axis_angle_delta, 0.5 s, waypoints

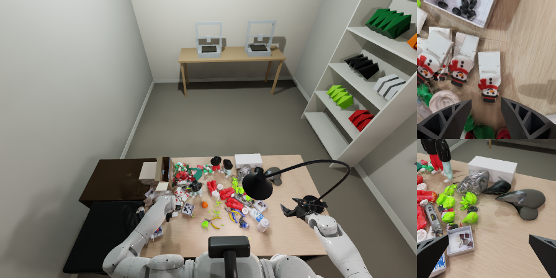R 358 -423 217, 75 29 -59, 37 -93 1, 90. L 374 336 66, 15 14 -98, -99 -6 -16, 43. Camera -41 51 1250, 68 0 -74, -2 -100 -2

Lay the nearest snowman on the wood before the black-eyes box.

right gripper: 8.9
left position: 0.0 -1.2 -2.0; rotation: 0.69 0.40 -0.60 9.1; gripper: 4.2
